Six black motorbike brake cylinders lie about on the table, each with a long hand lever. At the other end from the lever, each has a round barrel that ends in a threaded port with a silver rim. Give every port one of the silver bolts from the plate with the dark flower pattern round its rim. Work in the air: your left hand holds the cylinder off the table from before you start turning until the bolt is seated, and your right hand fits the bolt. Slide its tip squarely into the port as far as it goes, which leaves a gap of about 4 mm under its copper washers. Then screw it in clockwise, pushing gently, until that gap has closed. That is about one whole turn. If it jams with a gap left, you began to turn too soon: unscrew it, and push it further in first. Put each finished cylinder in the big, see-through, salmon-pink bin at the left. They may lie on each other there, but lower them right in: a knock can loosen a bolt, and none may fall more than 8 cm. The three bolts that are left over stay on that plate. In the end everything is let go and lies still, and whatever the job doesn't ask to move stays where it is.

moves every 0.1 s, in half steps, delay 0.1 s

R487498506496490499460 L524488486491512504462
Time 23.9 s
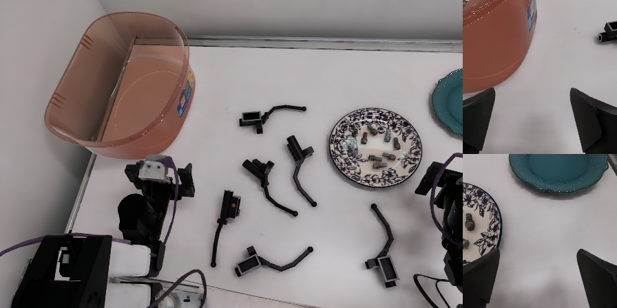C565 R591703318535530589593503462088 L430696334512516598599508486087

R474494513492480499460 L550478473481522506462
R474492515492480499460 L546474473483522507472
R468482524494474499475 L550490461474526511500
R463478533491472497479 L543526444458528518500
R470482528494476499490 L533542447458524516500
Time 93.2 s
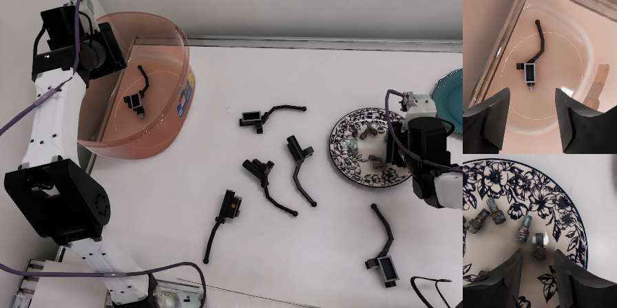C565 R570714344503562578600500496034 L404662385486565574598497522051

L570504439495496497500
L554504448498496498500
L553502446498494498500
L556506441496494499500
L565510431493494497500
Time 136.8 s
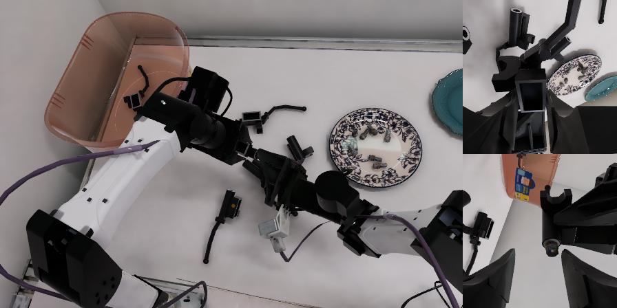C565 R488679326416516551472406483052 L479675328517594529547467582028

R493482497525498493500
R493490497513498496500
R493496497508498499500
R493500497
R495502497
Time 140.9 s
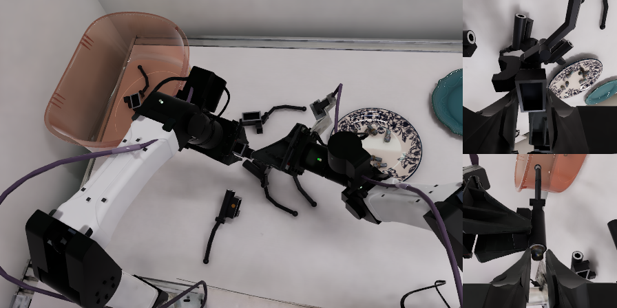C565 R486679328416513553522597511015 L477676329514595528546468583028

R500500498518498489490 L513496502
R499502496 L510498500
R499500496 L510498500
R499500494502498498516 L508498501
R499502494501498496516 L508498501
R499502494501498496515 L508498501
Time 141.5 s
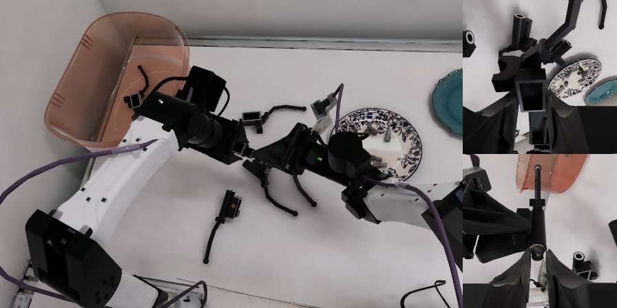C565 R486679329417512554525595519028 L479675329519594528546466582028

R499502494 L492502503
R499500496 L483506505501496508490
R499500496 L483506505501496508490
R499498496 L483506505501496508490
R518496489503500495500 L466494526504500513490
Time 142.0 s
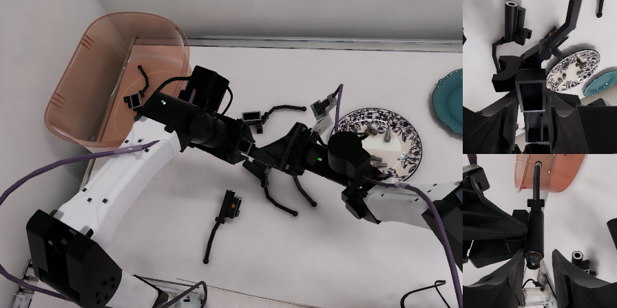C565 R486679328417513554526595519030 L480675328520594528547465581028

R539496481501502494500 L450484548509506519490
R557496476501502494500 L438474564512510522490
R566504484500506488500 L429464580515514528490
R565506498499508486500 L424466577514516534490
R565504509501510484500 L429470568511520539490
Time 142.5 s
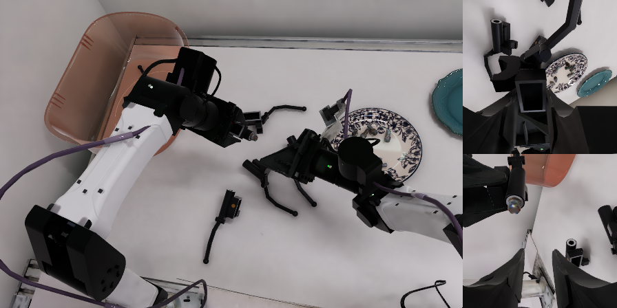C565 R493679324419518555533593518030 L475667340519591536552459575028

R548502508502508487500 L440488541506516535490
R547510510499510486500 L436488542506516535490
R548514516499510482500 L433484545507516537490
R557520520498514478500 L428472562509518541490
R549512522501514482500 L434480553508512535490
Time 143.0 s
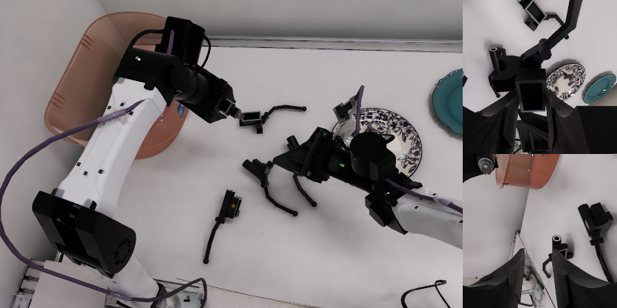C565 R499680325422525557541589517030 L471661349513590542563460566028

R549510524501516482495 L429486547509514537490
R551510525502516479495 L423490544507514539490
R558510530502518477500 L417482558509516541490
R563506535504520477500 L405484568513516540490
R563504535504520475500 L393494562511516541490
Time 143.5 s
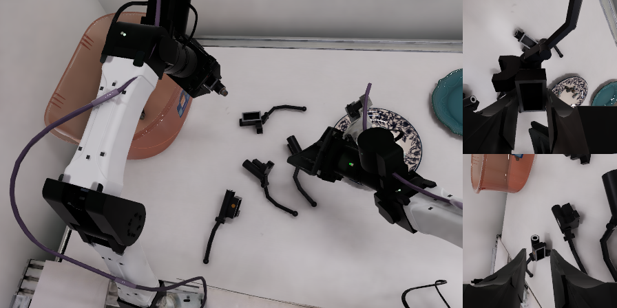C565 R507684326430537561555583512025 L464654361507586550574461555028

R562502538504520475500 L386504555512518543490
R547492534505516483500 L410508541506512535490
R545488537507516484500 L412508542510512533490
R545488537507516482500 L412506553514514532490
R552490539507518481500 L399506561518516533490
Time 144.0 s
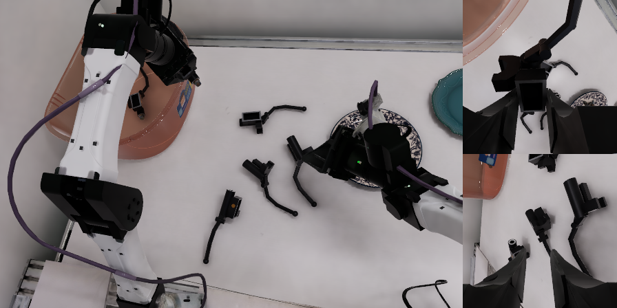C565 R516688328442548565568573506025 L449653368501583555584470545028

R546484538507516484500 L406508556516512530490
R548484538509516484500 L404516556514512530490
R550488538507518482500 L406520556511514528490
R554488541509518480500 L401522561514516530490
R548484540509518484500 L414526552511512526490
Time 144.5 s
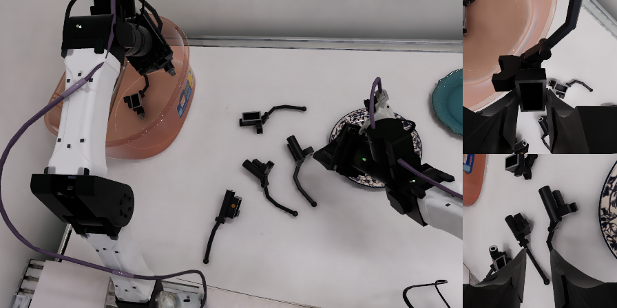C565 R522690330451555568576565503025 L436652376497577563590475536028

R550484540509518482500 L412530553511512526490
R554486539509518480500 L413532556511514526490
R558486542508520478500 L407530561511516528490
R567488547508522476500 L407554560505514526490
R573492546507524472500 L416576552498514525490
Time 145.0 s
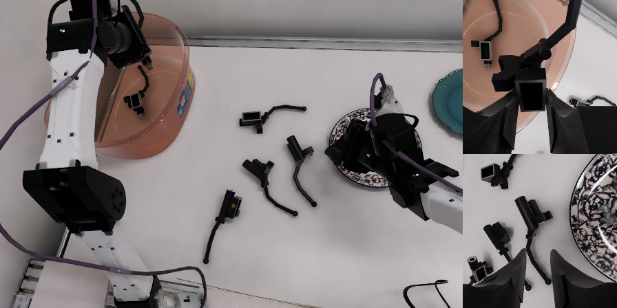C565 R530692333465560572585553497025 L420655385493572569595484526028

R565492543508522476500 L438576540495512519490
R562496540506522477500 L458588526490508514490
R560500538506520477500 L471596518485504509490
R562502540506522475500 L476606513481502507490
R553502537505518481500 L475592511483500507490
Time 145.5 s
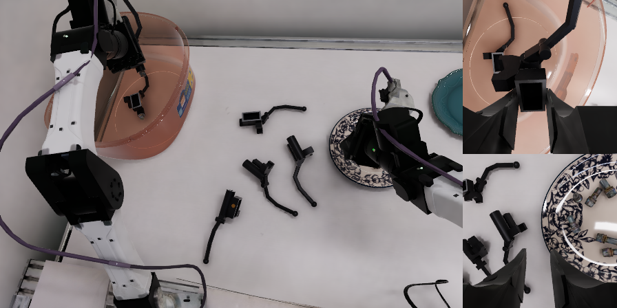C565 R538692336479563575591541492025 L416666389494575566597489522028

R555506537502520479500 L475600507481500507490
R557508536502520479500 L476602502481498506490
R562508540504522477500 L476610500479498506490
R553504537505520481500 L476598500481498506490
R557506536504520479500 L475604498479498506490
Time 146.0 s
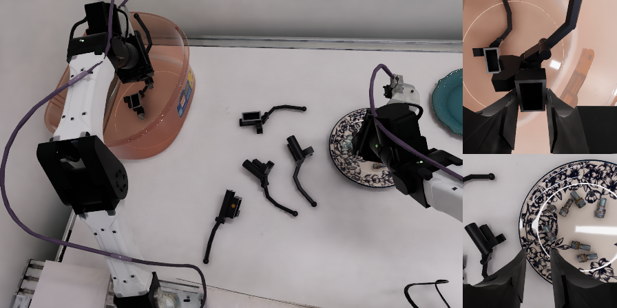C565 R546694339493565576595527485025 L416683390495582556597491522028

R560506538504520477500 L477606496476498504490
R566506539504522475500 L475606496476498504490
R555504535503520481500 L475582496483498505490
R557506532504520479500 L475568498485498505490
R557506532504520479500 L476546500489498506490
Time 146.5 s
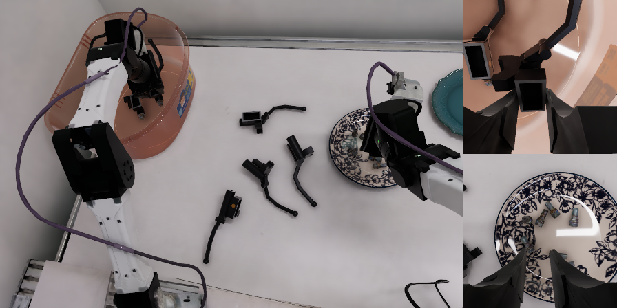C565 R553696342506565575597515479025 L416700389496589545597493523028

R561508534504522479500 L476540502491498506490
R553504535505520483500 L475540496489498506490
R548504532508518486500 L474538492489498506490
R540506531508516488500 L474530492489498506490
R538508530508516490500 L475524494491498506490
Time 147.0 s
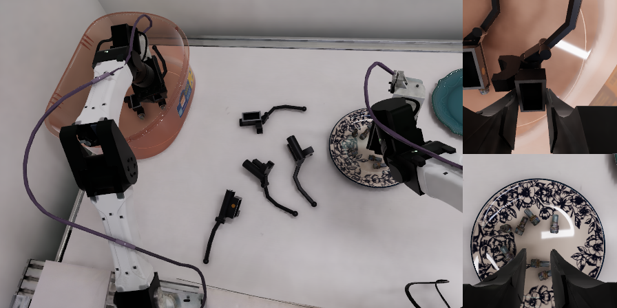C565 R559698343517565574597504474025 L416706389496591542597493523028

R536510530509516492500 L475522494491498506490
R534508530509514492500 L476524490491498506490
R534506528509514492500 L476526488489498506490
R534508528509514492500 L476526488489498506490
R531504525509514496500 L476522490491498506490
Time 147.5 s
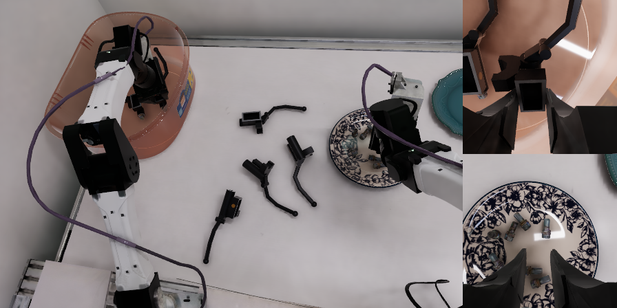C565 R561701345522564573596499472025 L416708390496591541597493523028

R527500526510512498500 L476518490491498506490
R524496522510512498500 L476512490493498505490
R522498520508512501500 L476510490493498507490
R522500518508510501500 L476512488493498507490
R520500519506510501500 L476512488493498507490
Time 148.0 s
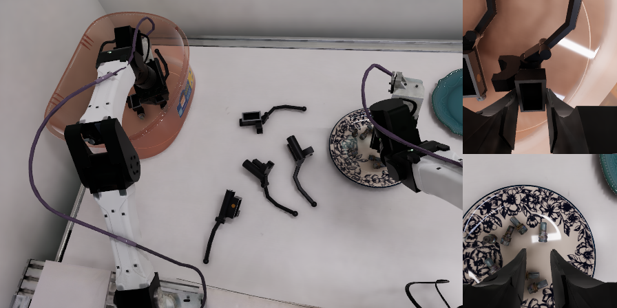C565 R562701346524563574596498471025 L416709390497591540597494523028

R517500517506510501500 L476512490493500505490
R510498512504508501500 L480510491495500505490
R504494509 L485506495
R499492508 L493500497
R497492507
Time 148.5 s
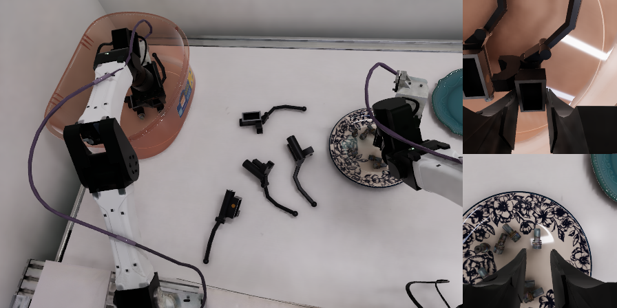C565 R565702347527562574594498467025 L413710389495592538597496523028

R497494505
R498496500 L504498499
L504498499
L504498499
L504498499
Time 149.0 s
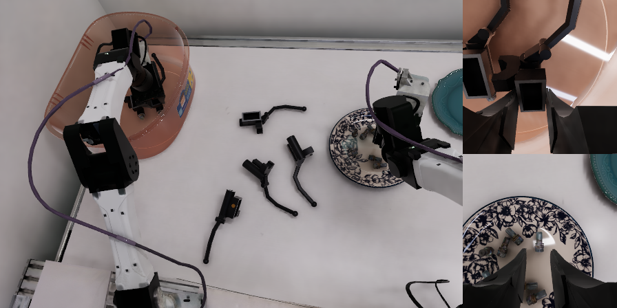C565 R565701348527561575594499466025 L412710389494593538597497523028

L504498499
L504498499
L504498499
L504498499
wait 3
L500496502
L501494504
L501494504
L501494504
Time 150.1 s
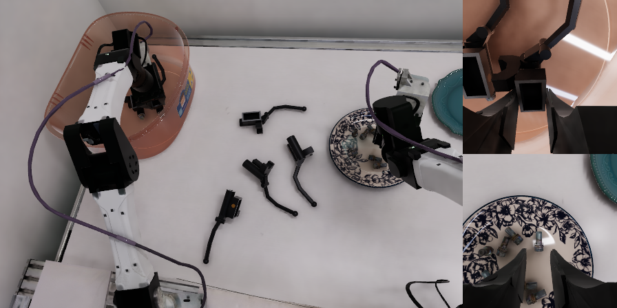C565 R565701348527561574594499466025 L412711388494593537597497523028

L501494504502500500524
L501494504502500500524
L501494504502500500523
L500494502
L500496500
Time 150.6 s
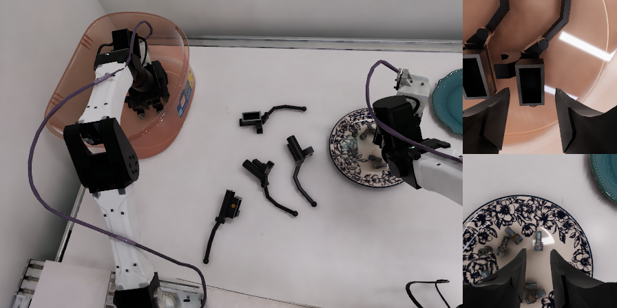C565 R565701348527561574594499466025 L412711389494593538597497523051

L500496500
hold
L501474494
L504450487
L503418485504500501500
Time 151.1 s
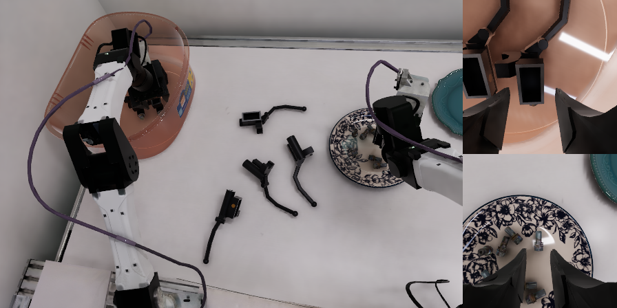C565 R565701348527561574594499466025 L412709388494592538597496523051

L503392483510500500500
L501366492523500502500
L497354496531498503500
L500354498537500503500
L499364504541500503500
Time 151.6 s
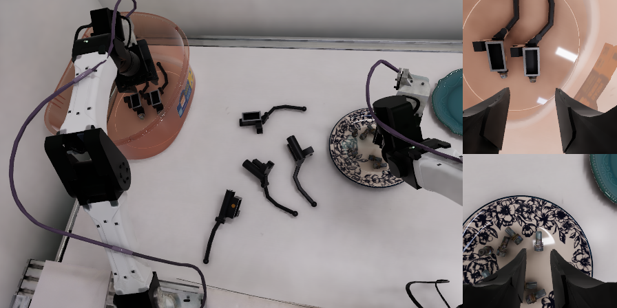C565 R565701348527561574594499466025 L412681388493584554597494522051

L504386509539502503500
L508398513537506503500
L529436503525520506500
L546468494513532506500
L566500482501544508500
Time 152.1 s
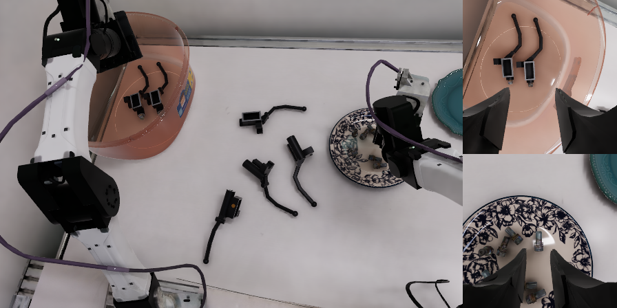C565 R565701348527561574594499466025 L414658387493569572598492517051

L581518477496554509500
L586530470492558510500
L587530466490560510500
L587526464489562508500
L586528460487562508500
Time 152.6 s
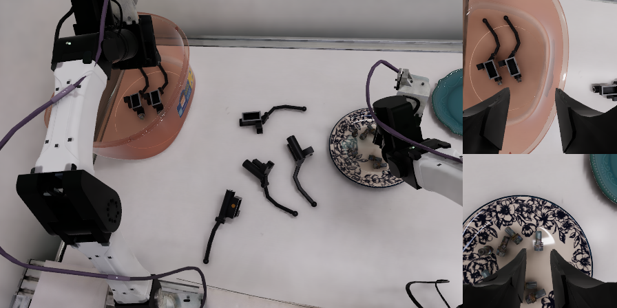C565 R565701348527561574594499466025 L427657383510569572599498489051

L585534452485562509500
L586536448483562509500
L584540446483562509500
L584540446481562509500
L579552453481562509500
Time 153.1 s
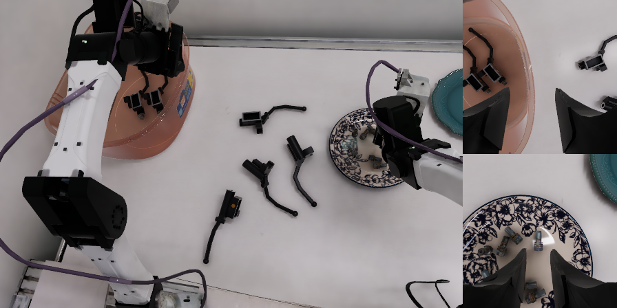C565 R565701348527561574594499466025 L444657376530573561588504452051

L572560461483562509500
L565576476483564509500
L561594487483564509500
L554612494481564509500
L554620494479562508500
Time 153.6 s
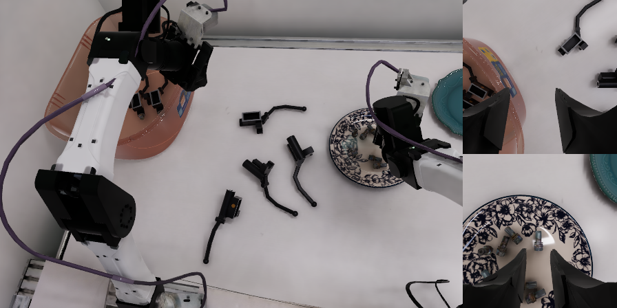C565 R565701348527561574594499466025 L455665372543579544565507425051

L555612492481564507500
L557604492483564507500
L557602488485564505500
L560604483483564505500
L555606480481562506500
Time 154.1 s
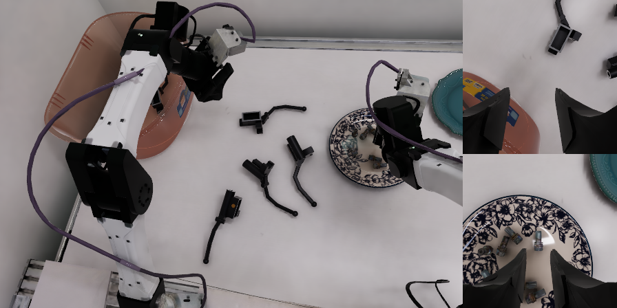C565 R565701348527561574594499466025 L463678374548583527539507408051

L549602481481558506500
L538590477480548504500
L530580474480536502500
L524572473482526499500
L520566476481520497500
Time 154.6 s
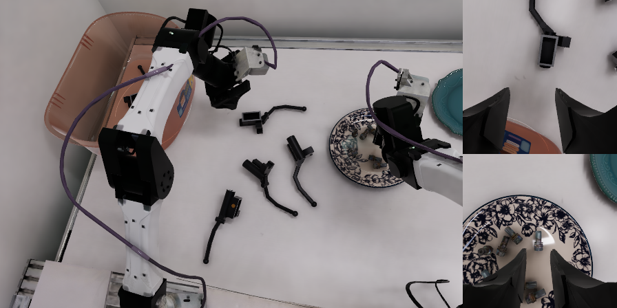C565 R565701348527561574594499466025 L472690374549587510510506401051

L518564478481516497500
L518564478481512497500
L518562478481512497500
L516558479481510497500
L516560479481510497500
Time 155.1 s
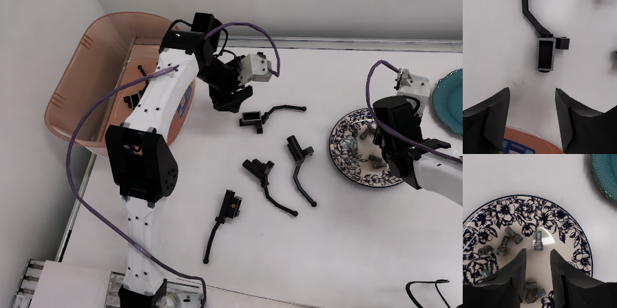C565 R565701348527561574594499466025 L473694375548587507504505400051

L516560479481510497500
L514554477481508497500
L511546480483506497500
L509542480483504497500
L509540480483504495500
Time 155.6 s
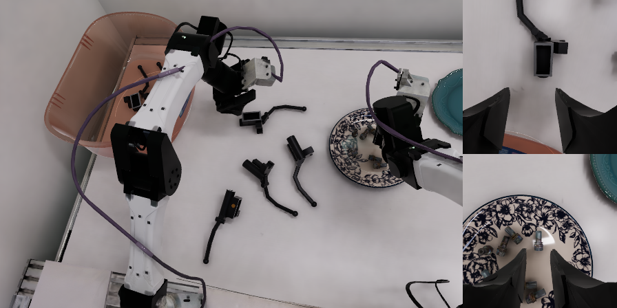C565 R565701348527561574594499466025 L474696374548588505501505400051

L509540480483504495500
L507540481483504495500
L505538481485502497500
L503526485487502498500
L500508490494500499500
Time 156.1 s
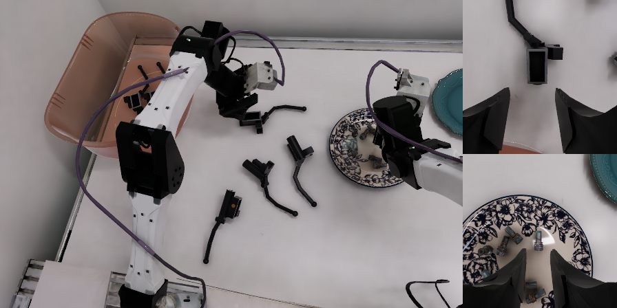C565 R565701348527561574594499466025 L476701372549587499499499400051

L499500494
hold
hold
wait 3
R501516504500500500504 L504512501
R501532506 L510528500
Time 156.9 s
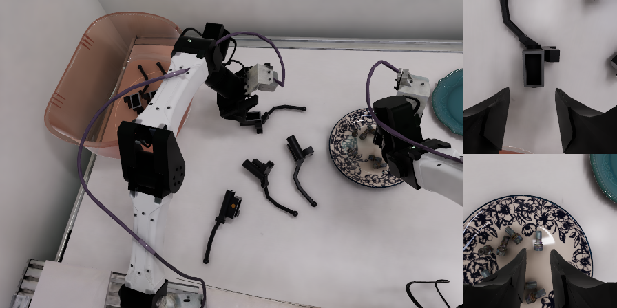C565 R565701347527561574594499466026 L476702372550587497499498400051

R501544506 L514540499
R501554508 L516546499
R503548508 L515534503
R504542509 L516532507
R502532512500500502500 L513530506
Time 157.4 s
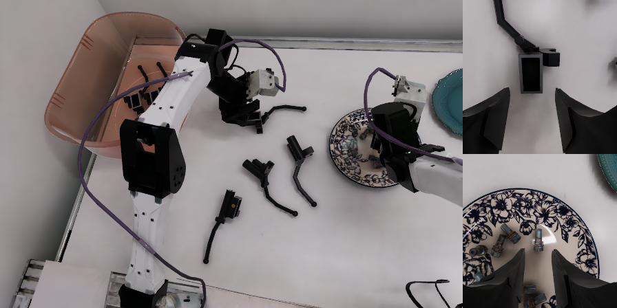C565 R565707347527562574594499467029 L476706371549587497499497400051

R504532511 L511532504
R503532508 L509532503
R505530503 L508532501
R505530503 L509532503
R505532503 L508538501
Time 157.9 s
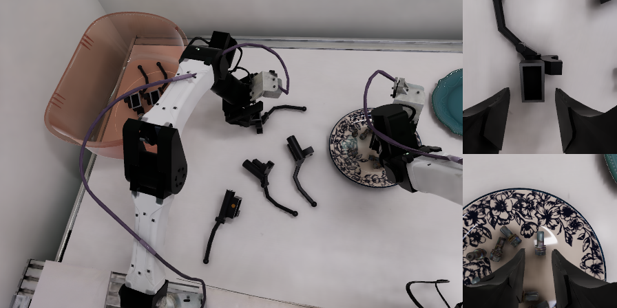C565 R564709348526561575594500467029 L478708372550587498498498400051

R505534503 L508538501
R505528503 L506536499
R505522503 L504532499
R505518503 L504530497
R505518503 L504526497
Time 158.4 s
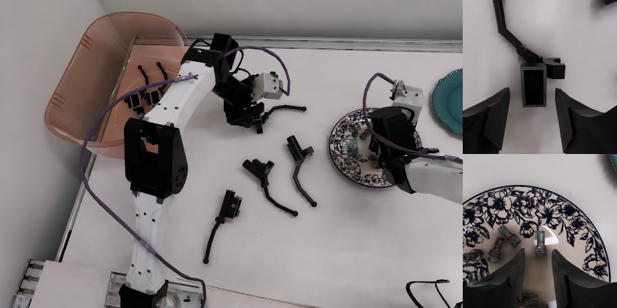C565 R564711348526561575594500467029 L479710372550586498499499400051

R506518501 L504526497
R504518501 L502526498
R504510499 L502524498
L500518498
L498508500
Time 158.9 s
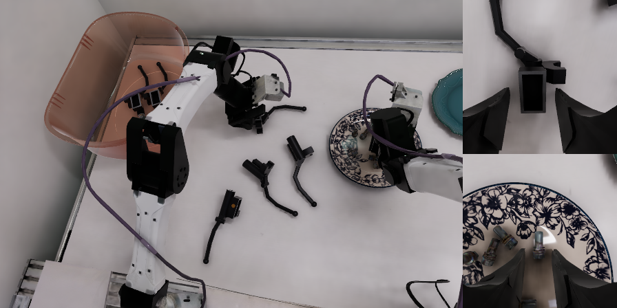C565 R565714349526562574594500466029 L479713371550587497500497400051

L497500505
L497496505
L498496502
L498496502
L498496502
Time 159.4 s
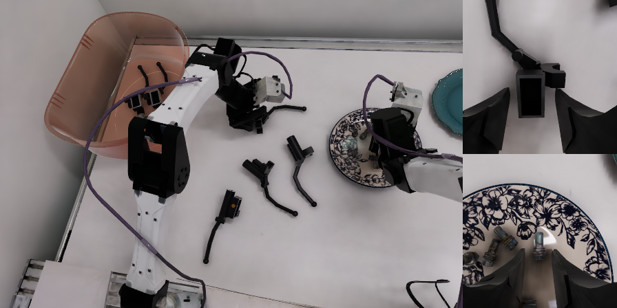C565 R565714349526562574594500467029 L479714371549587497500497400051

L498496502
L500496502
L500496502
L500496502
L500496502
L502496502
L502496502
L500496502
L500496502
L500496502
L502496502
R500498500500500500471 L500496502502500500460
R500498500500500500471 L500496502502500500460
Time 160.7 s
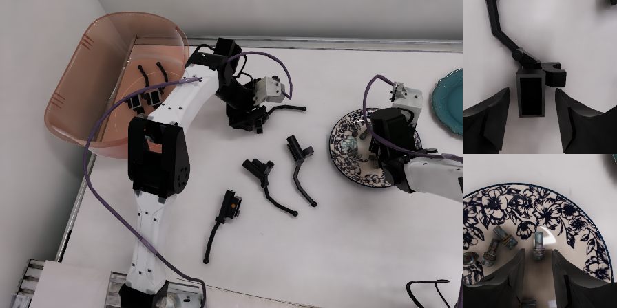C565 R565714349526562574594500467020 L479714371549587497500497400042

R500498500500500500480 L500496502502500500460
R500498500500500500486 L500496502502500500473
R500498500500500500486 L500496502502498500473
R500498500500500500486 L500496502502500500472
R498472500 L492468501
R498444500 L482442499
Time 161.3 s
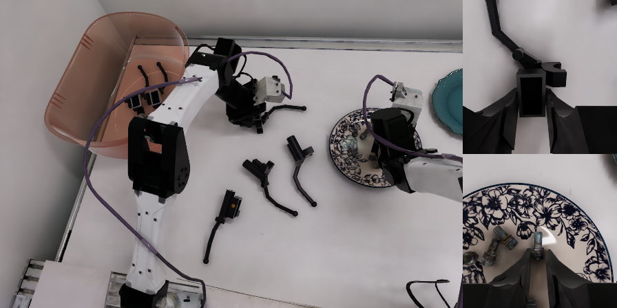C565 R565714348526562574594500467015 L479714371549587497500497400028

R489426496501496494490 L477422496500492500490
R478410500504494487490 L477406494502486498490
R457418498506488477490 L478406490502472498490
R441434490506484464490 L481410485501460496490
R433448480506480456490 L484428477497448496490
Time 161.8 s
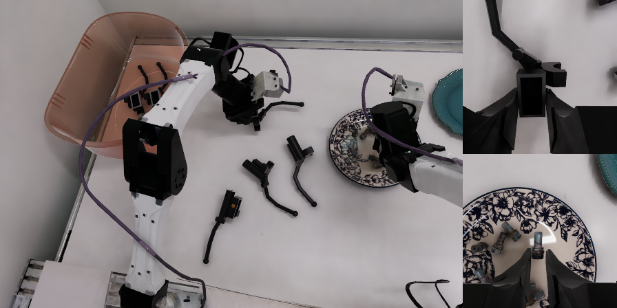C565 R563705346526561574595495470015 L478706370548588499505496400028

R435452477507480450490 L487448476495442497490
R441446478511480449490 L495462483497438496490
R445442477513482447490 L499464486497438496490
R445440477513482447490 L504460487499438496490
R443440478513484447490 L506454489501436496490
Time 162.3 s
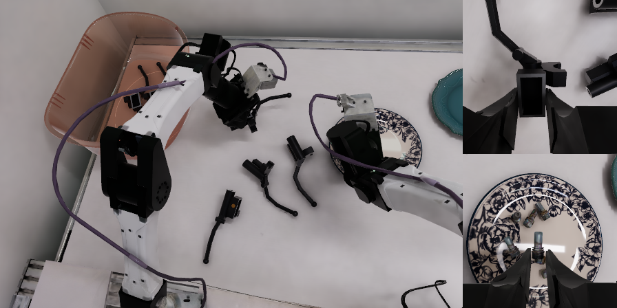C565 R548701340527554580594469489015 L474700363545589510537491408028

R443440480515484448490 L506454487503436495490
R440440480515484448490 L503456485504436497490
R440444480515484448490 L500458488502436498490
R436446481513484447490 L500460488502434498490
R433452480513484447490 L498462488502434498490
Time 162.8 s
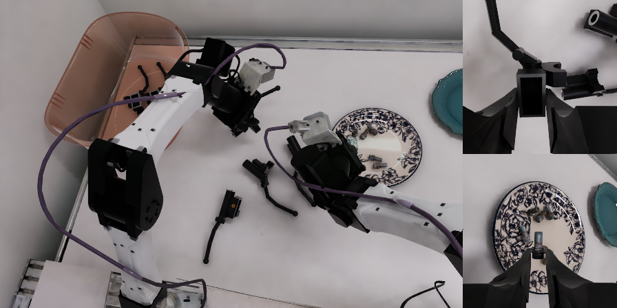C565 R535693334526542587581441504015 L475694357537590523569490428028

R431454480513482447490 L497462484502434498490
R433456476513482447490 L495462485502434498490
R433454476513482449490 L496460487504434497490
R429452476513482451490 L495462485504434497490
R427450477515482450490 L493464483502434498490
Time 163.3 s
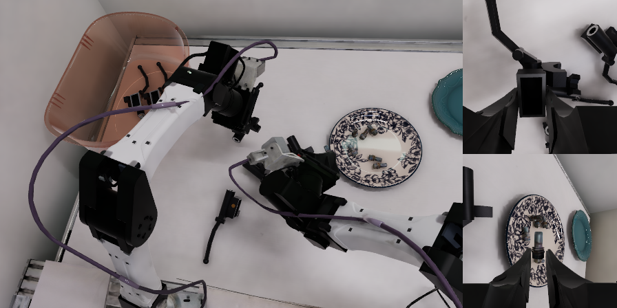C565 R522688329521532592557419515015 L475689351526591532590490457028

R424452475515482450490 L492466479500434498490
R424454473513482451490 L487468476498434498490
R424454471513482451490 L484470470496432501490
R423452469514482453490 L484470468496432503490
R423452469514482453490 L484468468496432503490
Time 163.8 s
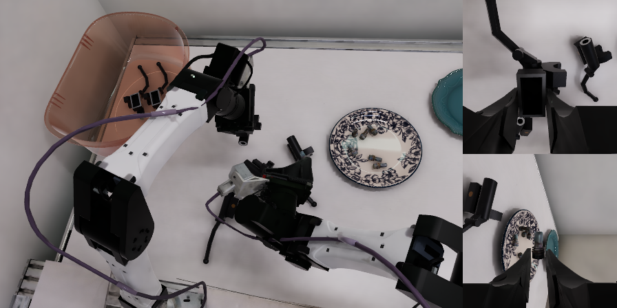C565 R509683324514524596531407519015 L477685347516592537598488487028

R423454467512482453490 L482466471498432502490
R421456468512482453490 L483460473500432502490
R425458469513484457490 L484456479502436502490
R443466476510490468490 L486454488506448501490
R449474487510492474490 L486452492506450501490
